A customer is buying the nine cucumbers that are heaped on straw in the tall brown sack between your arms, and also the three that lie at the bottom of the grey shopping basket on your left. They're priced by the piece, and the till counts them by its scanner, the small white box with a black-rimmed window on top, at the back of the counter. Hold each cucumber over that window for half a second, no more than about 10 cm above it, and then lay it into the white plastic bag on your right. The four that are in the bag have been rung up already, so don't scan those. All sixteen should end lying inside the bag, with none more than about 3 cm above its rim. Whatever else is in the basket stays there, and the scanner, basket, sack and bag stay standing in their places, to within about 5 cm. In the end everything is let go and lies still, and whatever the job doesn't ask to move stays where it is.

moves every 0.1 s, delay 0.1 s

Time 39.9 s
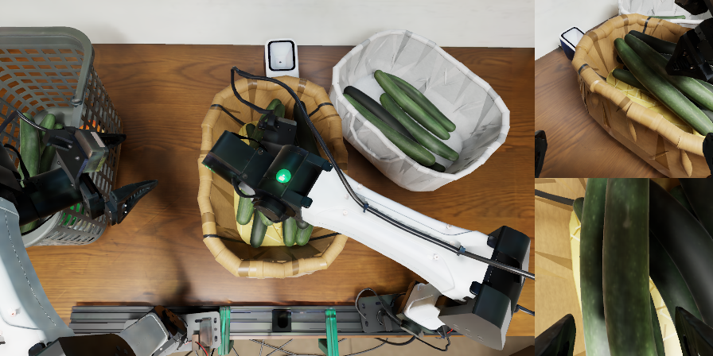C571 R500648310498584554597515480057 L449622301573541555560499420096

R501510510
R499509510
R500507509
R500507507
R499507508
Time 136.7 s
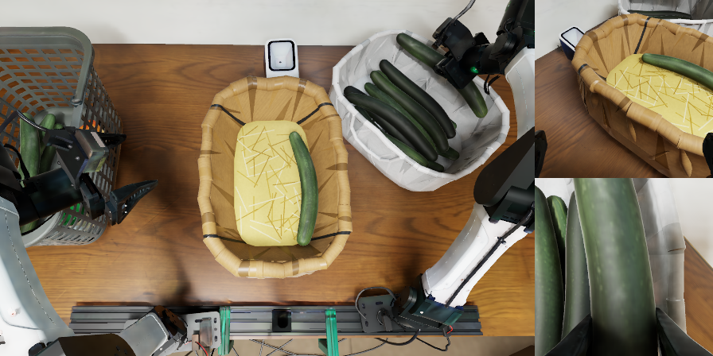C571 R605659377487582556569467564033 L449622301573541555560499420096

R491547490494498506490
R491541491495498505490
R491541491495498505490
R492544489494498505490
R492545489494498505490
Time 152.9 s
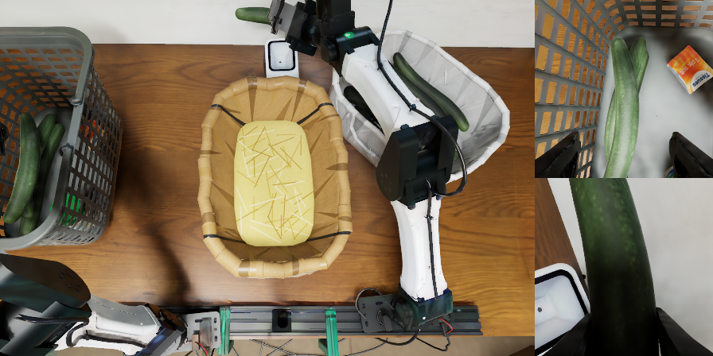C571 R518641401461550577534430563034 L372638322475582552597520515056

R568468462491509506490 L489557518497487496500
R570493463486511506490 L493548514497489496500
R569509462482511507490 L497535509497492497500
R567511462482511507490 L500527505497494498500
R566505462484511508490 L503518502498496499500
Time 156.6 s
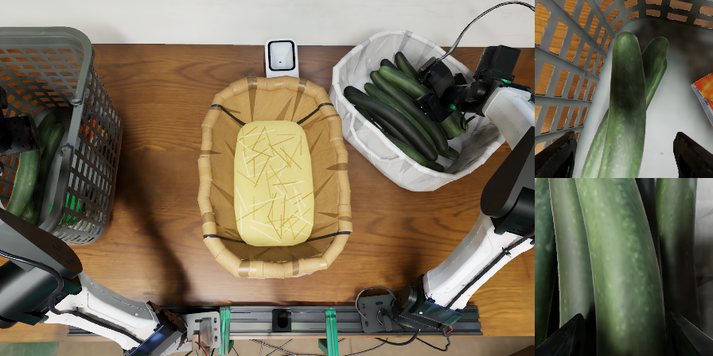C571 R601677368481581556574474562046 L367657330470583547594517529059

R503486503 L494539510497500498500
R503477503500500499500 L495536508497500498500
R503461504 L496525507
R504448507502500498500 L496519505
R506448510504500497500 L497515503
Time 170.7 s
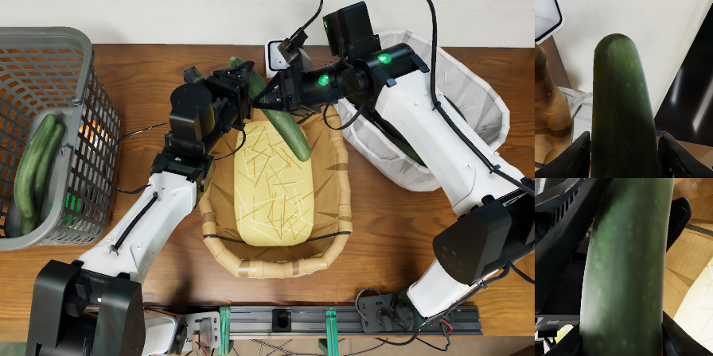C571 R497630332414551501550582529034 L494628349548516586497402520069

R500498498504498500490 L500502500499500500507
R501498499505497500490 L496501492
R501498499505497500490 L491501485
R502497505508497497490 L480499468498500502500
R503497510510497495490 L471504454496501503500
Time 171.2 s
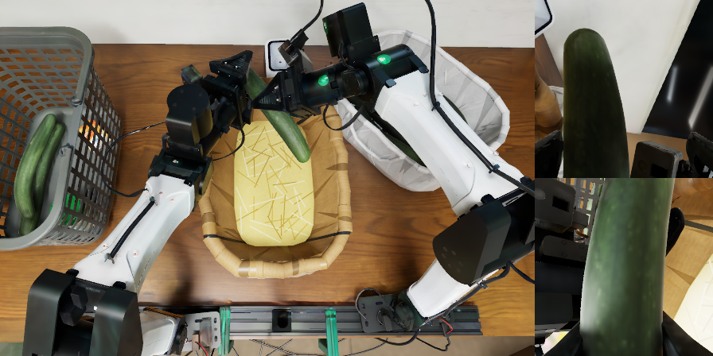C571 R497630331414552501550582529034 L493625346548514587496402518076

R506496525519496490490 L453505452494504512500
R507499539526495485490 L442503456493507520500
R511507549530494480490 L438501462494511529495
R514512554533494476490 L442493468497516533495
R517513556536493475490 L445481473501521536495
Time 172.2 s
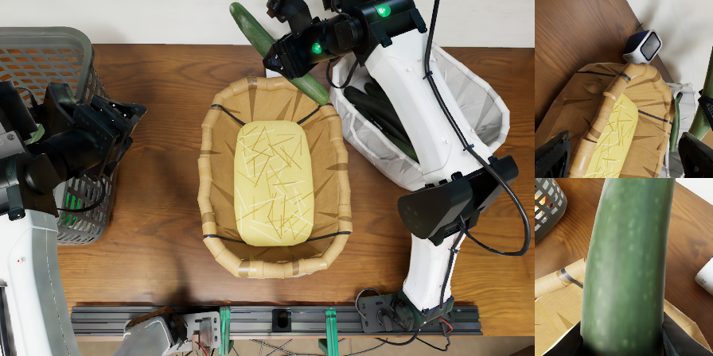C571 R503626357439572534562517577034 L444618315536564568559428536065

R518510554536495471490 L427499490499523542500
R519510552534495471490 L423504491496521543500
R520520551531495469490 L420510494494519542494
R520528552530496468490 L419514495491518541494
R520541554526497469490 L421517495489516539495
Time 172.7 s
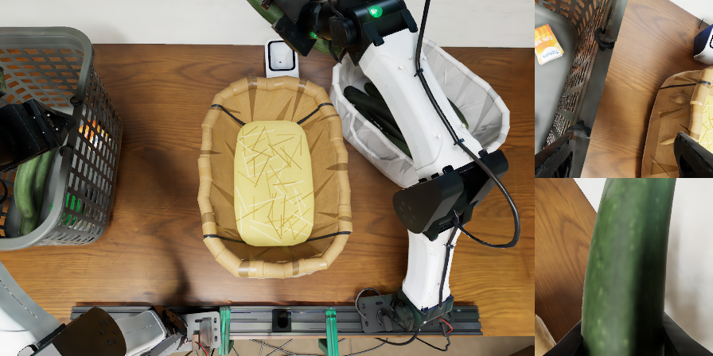C571 R507621379454558567550454573034 L412614311511579560595473518058

R521552554522498470490 L423518495488515537500
R520565549513499476490 L433517495488512531500
R521574543505500481490 L441516496489510526500
R518578534498501487490 L458515495490507518500
R513576528495502491490 L469514495492505512500
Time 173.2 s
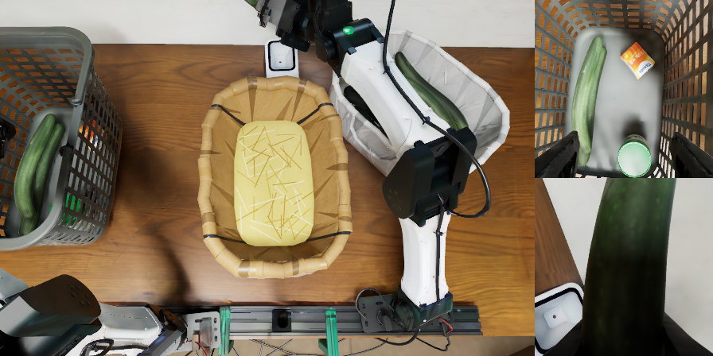C571 R509637394462551577532430563034 L390616311487583554599512505055

R509564522494502494490 L480512495494502506500
R507552520495502497490 L486511496495501502500
R507530518499503499490 L490511497496499500500
R508516515500503500490 L491512497496499499500
R506505513 L492512497496498498500
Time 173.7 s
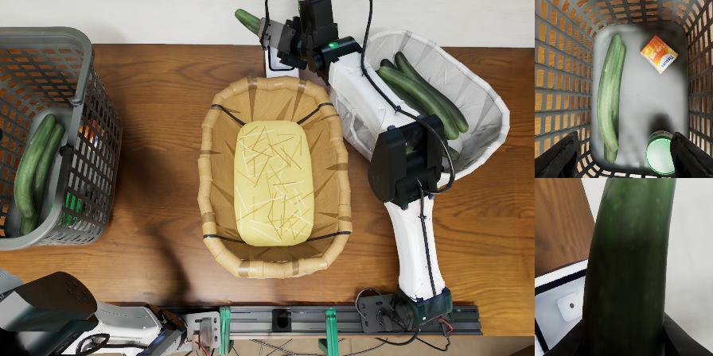C571 R511660399466560572527433569034 L385616311482583552598521500055

R505502511 L492513497496498498500
R505504509 L494511498497498498500
R505507508 L497507498498499498500
R505507508 L499504498
R505507508 L500503499
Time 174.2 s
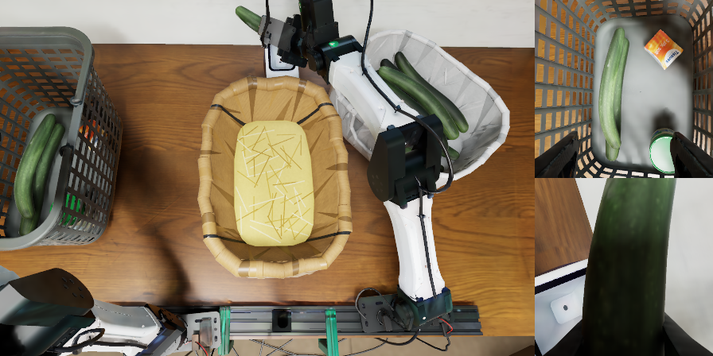C571 R511659401465559573528432568034 L383619310482585550598520501055

R506507506
R505505504
R503501503
R501498502
R500498501
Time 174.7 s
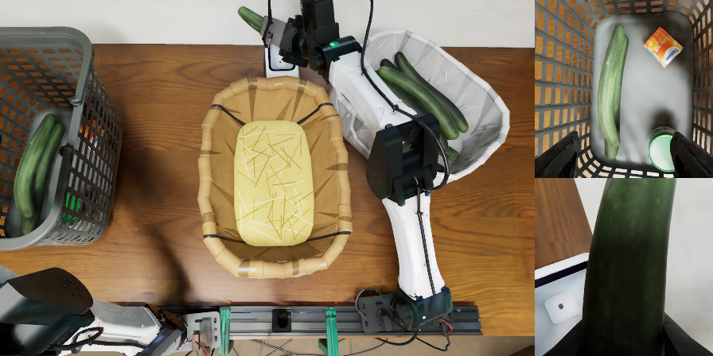C571 R512661402466559573529432568034 L383619310482585549598520501055

hold
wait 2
R501494497501500500490 L499506504500501501500
R503487495 L496513507499502502500
R508471489504500501490 L491532514498503504500
R512453483506500502490 L488550519496505505500
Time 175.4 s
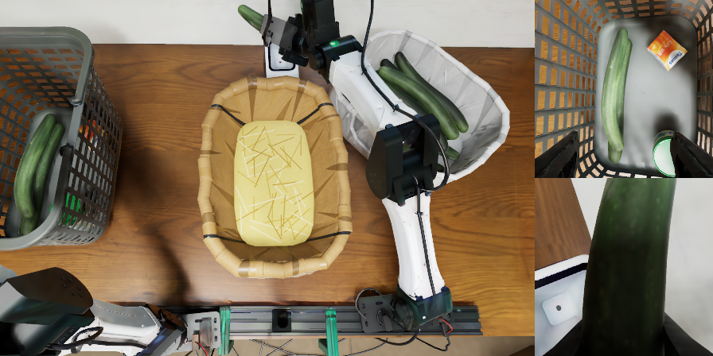C571 R513661402466559573529433568034 L380621313480583551597523501055

R524432472505502504490 L486565521493506507500
R533410465506504506490 L486570524492507508500
R546415455501507509490 L486575525490507509500
R553436445494509510490 L485577524490507509500
R557468440486510511490 L486573522490507509500
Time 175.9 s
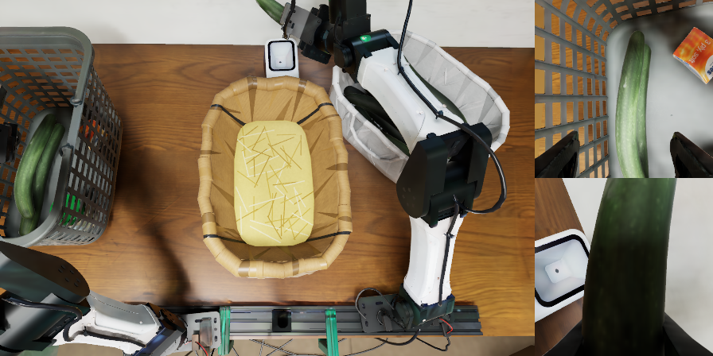C571 R528640389470559575538435566034 L371646325474582550593535492055

R556492439481510512490 L487570520491507509500
R554502439478510513490 L490559516492506508500
R552501439478510513490 L494551512492505507500
R550495439480510514490 L498537507494503505500
R549492439482510514490 L500527504495502504500
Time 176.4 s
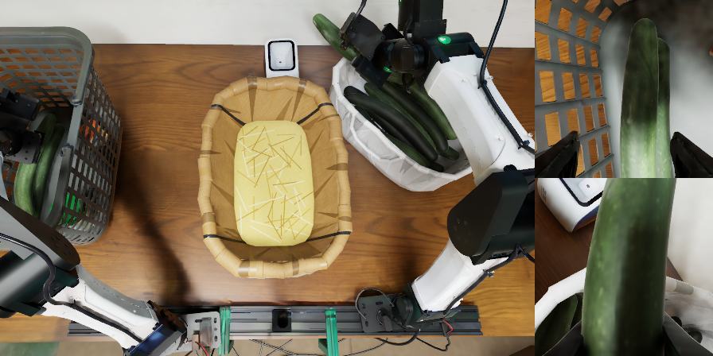C571 R553643369475577559556462574034 L365666332469582548589543484055

R547499440482510514490 L503518501496501502500
R544509442483509513490 L504513500496501501500
R531531452486506511490 L505511499497501501500
R519549462490503509490 L505510500
R503554474495498507490 L506509500
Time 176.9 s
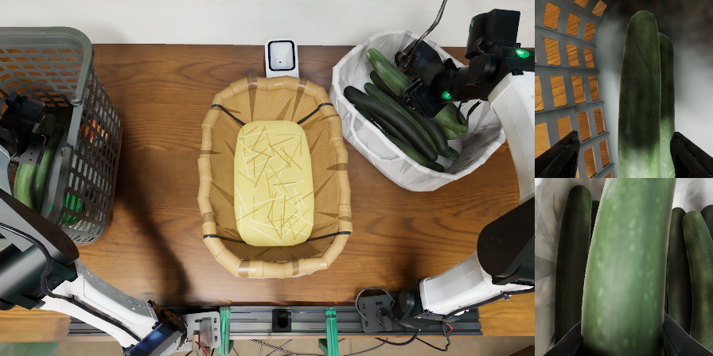C571 R576651349475587542573489567034 L364670333468583546588544482055

R495550482498496505490 L506509500
R491537487500495504490 L505509499
R491531488499496504490 L503506498
R491529489498496504490 L501503498
R492531489498497504490
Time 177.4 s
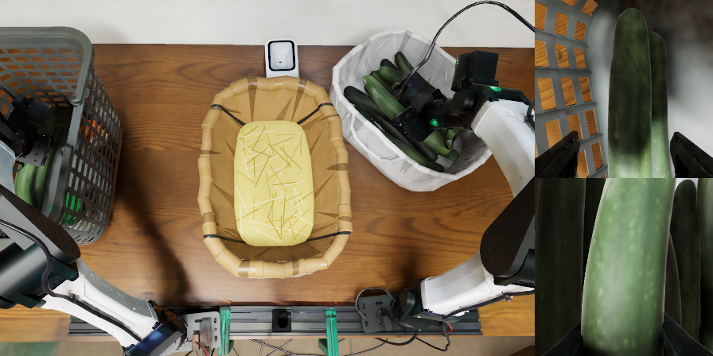C571 R578667346473587541574491567034 L365672333468583545587544480055

R492534488497497503490
R492534487496497503490
R492530488496497503490
R492526488497497503490
R492519488497497503490
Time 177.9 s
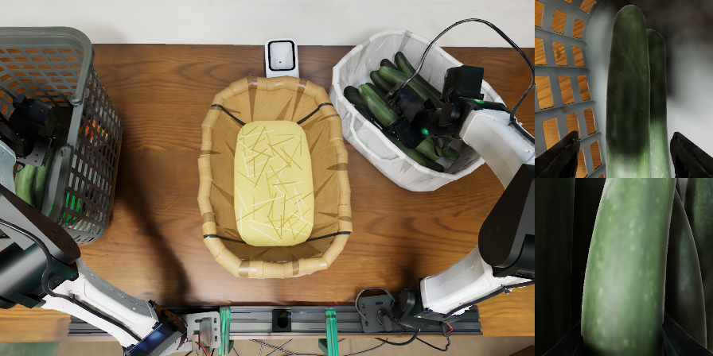C571 R578676346473587542574491567034 L365672333468583545587544480055

R492518487497497503490
R492518487496497503490
R492518487496497503490
R492518487496497502490
R492518488496497503490
R492518487496497503490
R492518488496497503490
R496509493498498501514 L499501502503500497500
R500501499500500500513 L499503504505499494500
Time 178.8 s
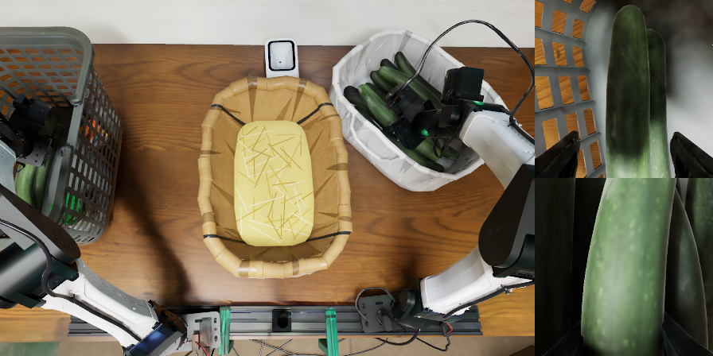C571 R578676346472586542574491567034 L365672333468583545587544480055

R500501499500500500511 L499509508509499489506
L498514511512499484506
R501494501 L496517511510498484500
R501487501 L494514511509497487500
R501473501500499499500 L493505515508498492500
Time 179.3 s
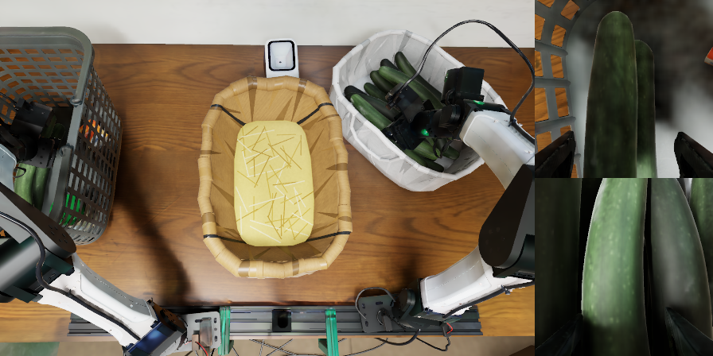C571 R577675346471586542574493567045 L366679335478584550592535483060

R501463499 L491499516507498496500
R500455499500498500500 L490498515506498498500
R500451497 L490500513505498498500
R500463497502498500500 L492497511505498498500
R500466496503498500500 L492496511505499499500
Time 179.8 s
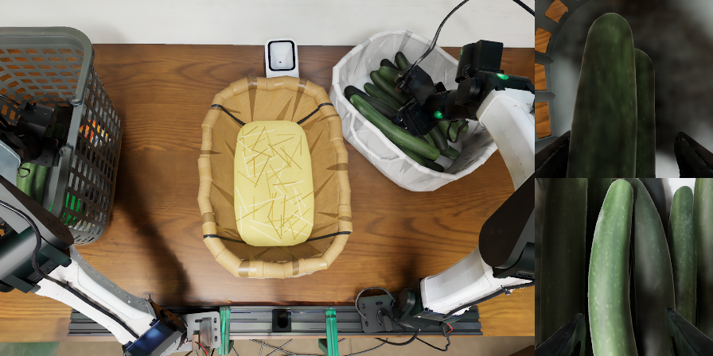C571 R578662348471587539574495567045 L366684338481583552594532484061

R498469493 L492494511505499499500
R498468494501497501500 L493495511504499499500
R498469495502497500500 L494494510504499499500
R498474495502497501500 L494492509504499499500
R497481494501497501500 L493491508504498499500
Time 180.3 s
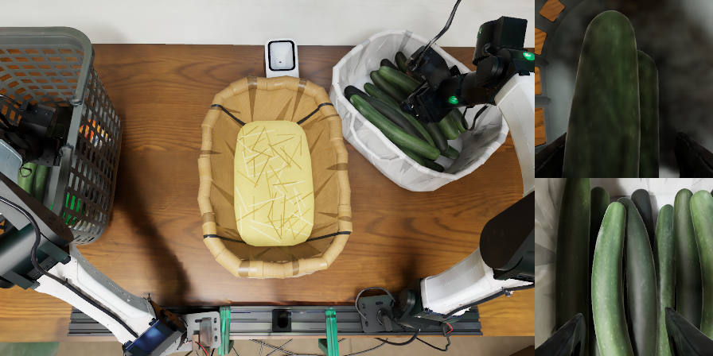C571 R579650348471587539574494567045 L365685339481583553594532484061

R497484494500497501500 L493491508504498499500
R496487493500497501500 L493491507504498499500
R496490494500497501500 L494492507504499499500
R496493493499497502500 L496493506503499499500
R496493493499497502500 L498496503
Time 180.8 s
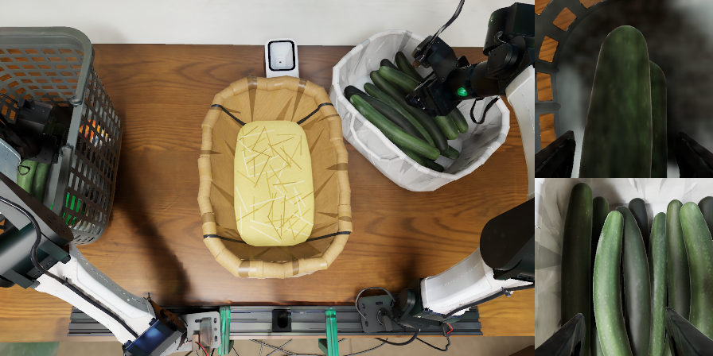C571 R579644348472587540574493567045 L364683341480581555594532486061

R496494494499497502500 L499499501
R496498494499497502500
R496501494499497502500
R496503494498497502500 L499500499500500500476
R496503494498497502500 L499499499500500500476
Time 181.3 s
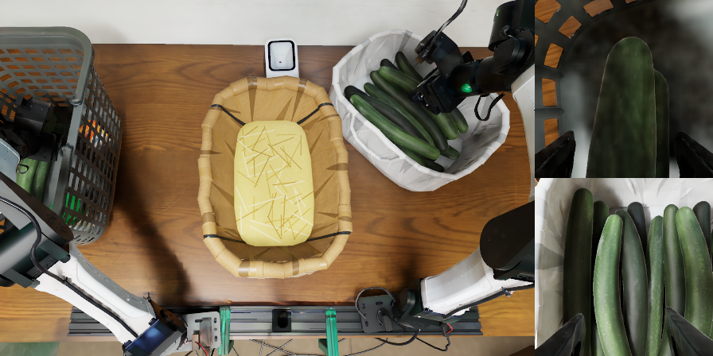C571 R579641348472587541574492567045 L364683342481581555594531487055

R496503494498497502500 L499499499500500500488
R496505494498497502500 L497501498
R496504495498498502500 L497501498
R497504495 L497501498
R498504496 L497501498
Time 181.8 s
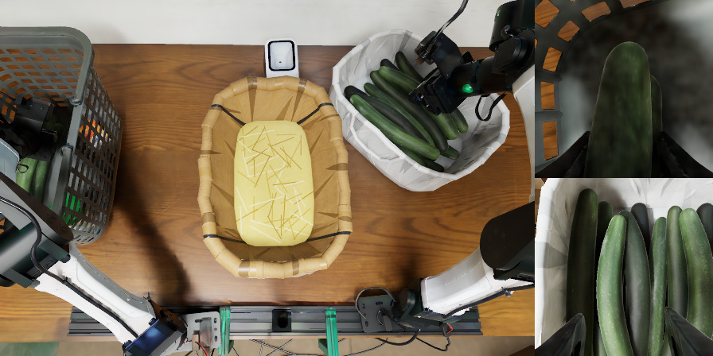C571 R578641347470587540573493568045 L364683342482581556594531486038

R499504497 L497501498
R500504497 L497501498499499501462
R500504498 L497501498499499501462
R500503499 L498503497499499501472
L498503497499499501473
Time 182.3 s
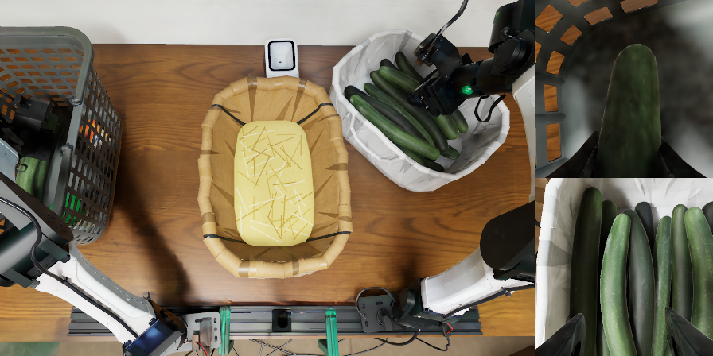C571 R578642347469587539572495569045 L364682343482580557594531486029

L499503497499499501473
L499503497
L499504496
L499504496
L499504496
L499504496
L499504496
L499504496
L499504496
L499504496
L499504497
L499504496
L499504496
L499504496
R498499499 L499494496
R496498498499500501500 L499485496
R491495496498501503500 L502460495499498500490
R486492495497501504500 L504436496501498500490
R480487495497502507500 L509408499507497501490
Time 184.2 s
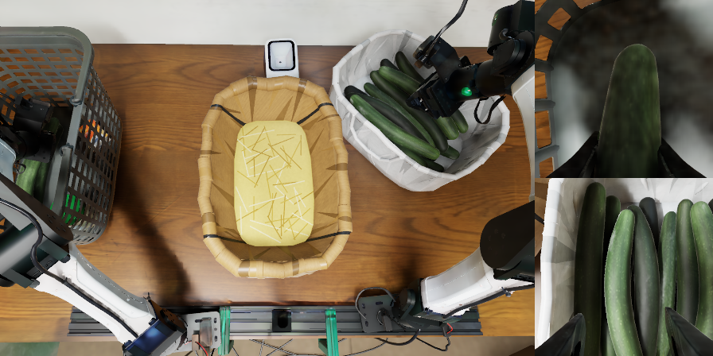C571 R577643345468588536573499568045 L366681339486586549596524485029

R473482496497502508500 L514387500512495502490
R467475497497503510500 L520375499514494502490
R463472496497504512500 L524375499514494501490
R461472495496504513506 L528383498513495500490
R460472493495505514506 L532390498513495498490
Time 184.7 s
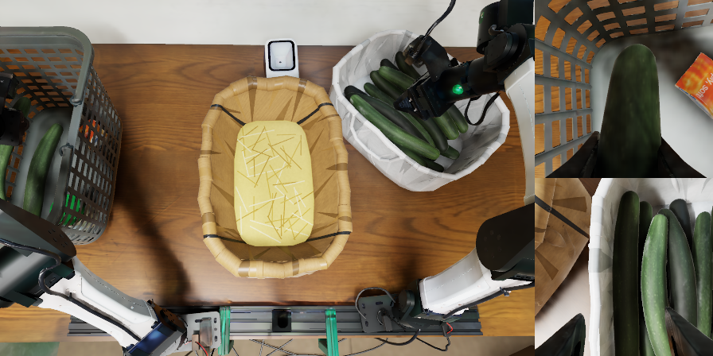C571 R568639341461587529574511566047 L370650335484584552597522495029

R460471493495505514500 L544398498513495495490
R460471492494505514500 L554401498513494491490
R459470492494505514500 L572421500513492484490
R459470492495505515500 L583441505514491478490
R459472491494505515500 L594471503510490469490
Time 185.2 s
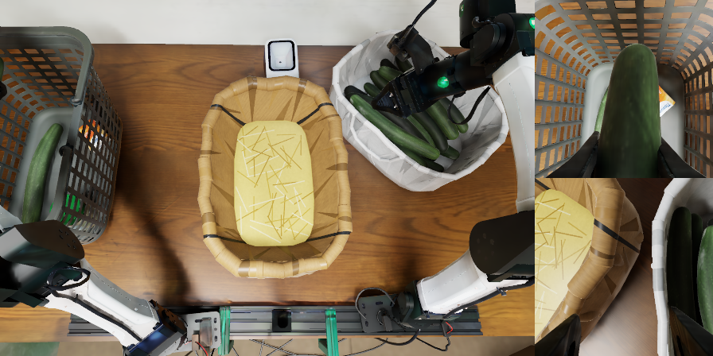C571 R553632336449583522575531559051 L389617335489580558599509507029

R459471489493505515500 L600482499508489465490
R458469488493505515506 L600485499510488463490
R457469487493505515506 L600487500511488462490
R457471486493505515500 L600493500511488459490
R458471485494505515500 L600498500510488457490
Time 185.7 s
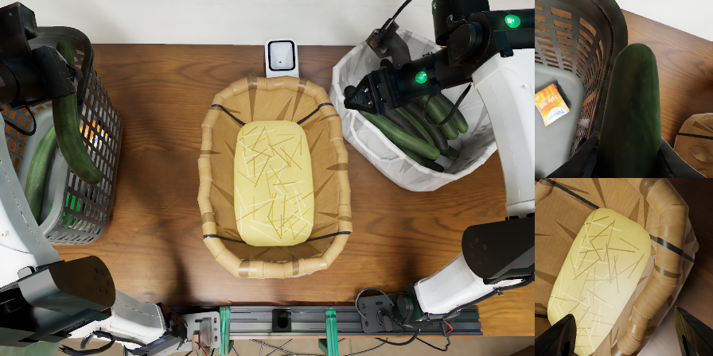C571 R538628332437577514572550549056 L424617339511572568593469518029

R460472485495505515500 L599504500510488455490
R462474482494505515500 L597508499509488453490
R466478482494504514500 L594511497508487452490
R468481483494504512500 L591513497507488452490
R473483484495503511505 L584515497505487454490
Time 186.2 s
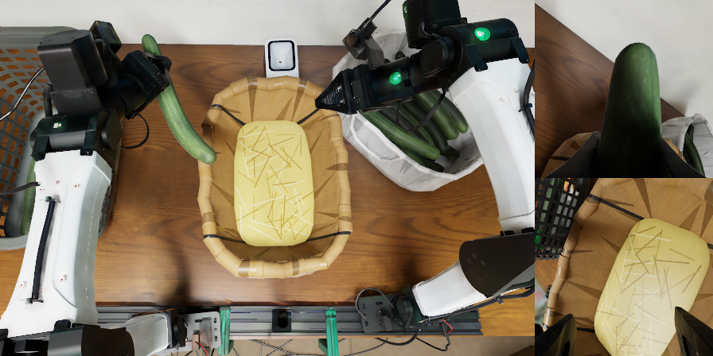C571 R524624329427568512566563541056 L463621347533542585563424514029

R476484485496503510505 L576517498503486455490
R481484486497502508500 L561515498502486461490
R484484487498501507500 L548515500500487467490
R487484489500500506500 L529519501497489476490
R490484490501500505500 L517517500496491483490
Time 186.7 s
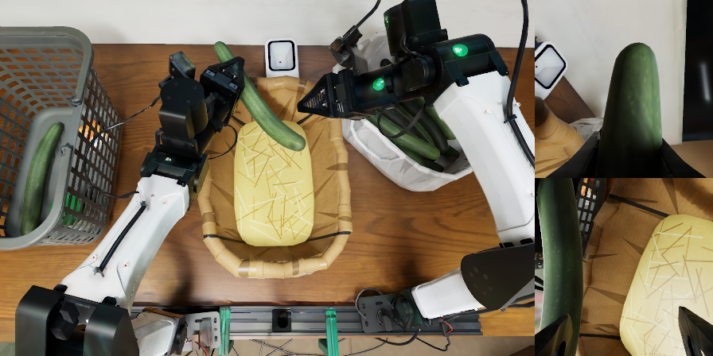C571 R518625327423564510563570534061 L489624349538517591525404508029

R492484491502500504500 L506508497498493490490
R494483492503499503500 L503502495499496494490
R495483492504499503500 L502501493499498497490
R495483493504499503500 L504501493
R495483493504499503500 L505501493
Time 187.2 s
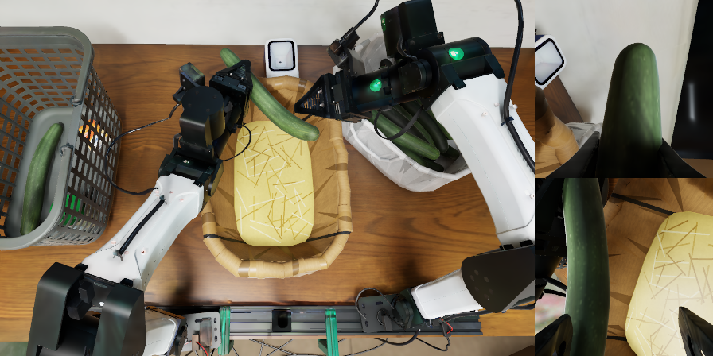C571 R517624326423562510562572532061 L491627351532516593515402512029

R496486494504499502500 L505501492
R497492497502499502500 L504500493
R499497499 L502496495
L501492497
L500491497
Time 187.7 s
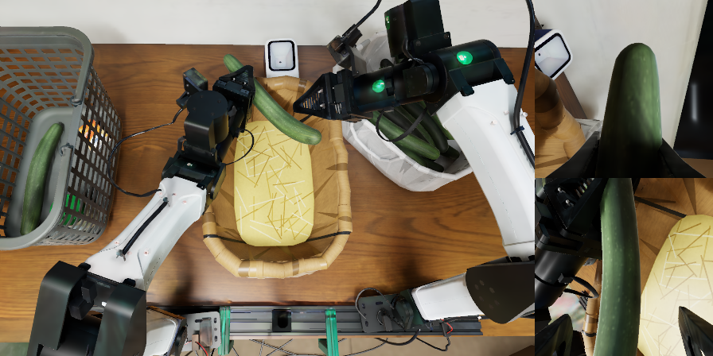C571 R516621324421560511560572535061 L492630349533518593514402514029

L499492497
L500493498
L500496499
hold
hold
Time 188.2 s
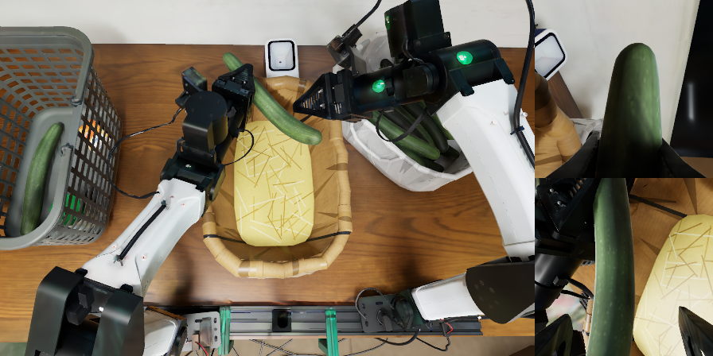C571 R516621324421560511560572535061 L492628349533516593514402512029

hold
R493503501500497499500
R486504501500494499500
R476510501500492500500
R473515503500492500500
R478515504500494499500
R482515504499497499500
R484514505
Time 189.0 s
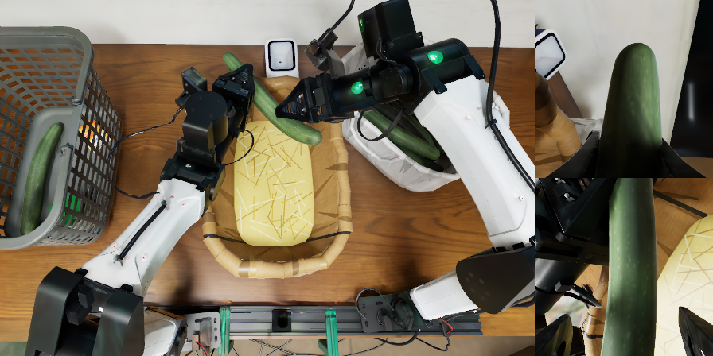C571 R507623324420559505556572541061 L492628349533516593514402512029

R485516504
R489521502495501497500
R491522503495502497500
R492522504495502497500
R492522503495501496500
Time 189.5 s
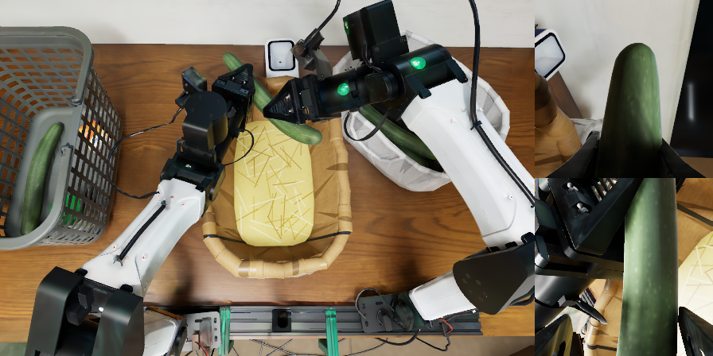C571 R503624324418558506554572543061 L492628349533516593514402512029

R494520503496501496500
R493520503497501497500
R493519504497501497500
R495518502496501496500
R497517503496502496500
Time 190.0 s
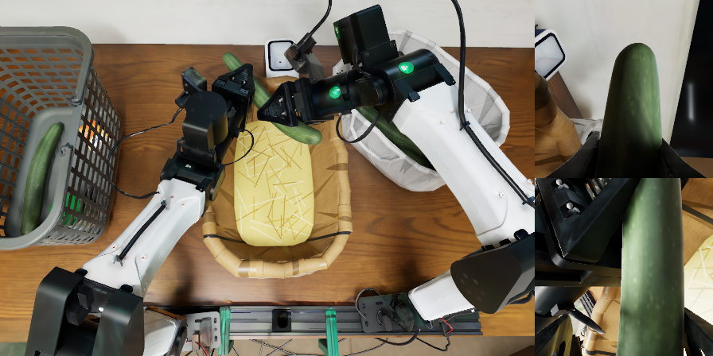C571 R501626324419558505554572543061 L492628349533516593514402512029

R498516504497502497500
R498516504497501497500
R499515503497501496500
R499515502497501496500
R499514502497501497500
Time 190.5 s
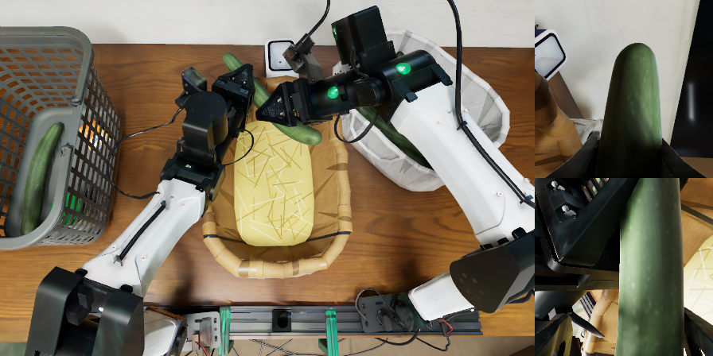C571 R500627325419558505555572542061 L492628349533517593514402513029

R499511501498501497475
R500509500498500498475 L500498501
R499505499498500499488 L500498501
R498501497 L500498501
R499501497 L500498501
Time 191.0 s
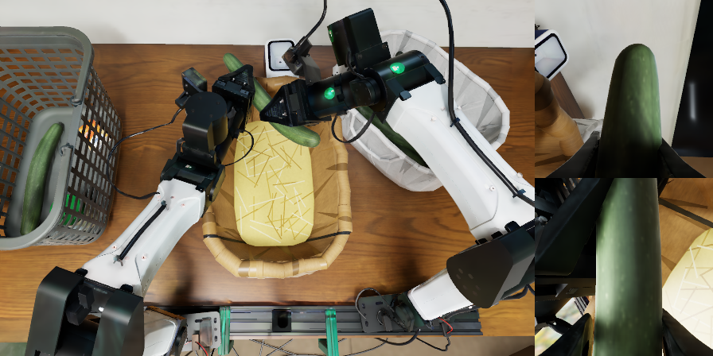C571 R500629326420560505557571541037 L492628349533517593515402512029

R499501497 L500498501
R499501497 L500498501
R499501498 L500498501
R499501498499499500464 L500498501
R499501498499499500464 L500498501
R497497497502496502471 L501498501500500497490
R497497497502496502471 L501497501500500497490
R497497497502496502471 L501497501500500497490
R497497497502496502490 L501497501500500497490
R497497497502496502490 L501498501500500497490
R497497497502496502490 L501498501500500497490
R497497497502496502490 L501498500500500497490
R497497497502496502490 L501498500500500497490
R497497497502496502490 L501498500
R497497496502496502490 L501498500
R497497497502496502490 L501498501
R497497497502496502490 L500499500500500499540
R497497496502496502490 L500500500500500500540
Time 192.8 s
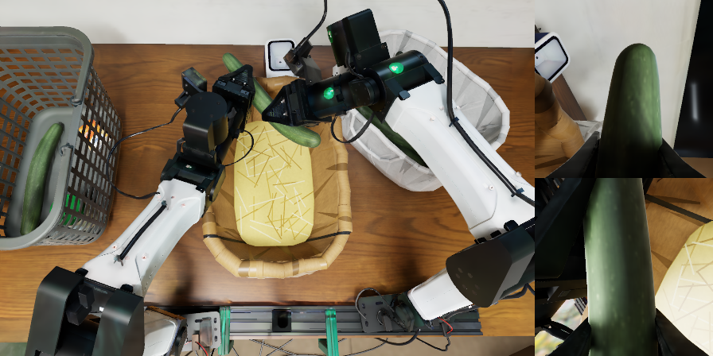C571 R501631326422562506559571537030 L492628349532516593514402512033

R497496497502496502490 L500502500500500504538
R500491501503499503490 L500509499500501511511
R501490502503500503490 L497508490501501513500
R502491503503501502490 L493509481501502515500
R505492511506501499490 L483506460500502517500
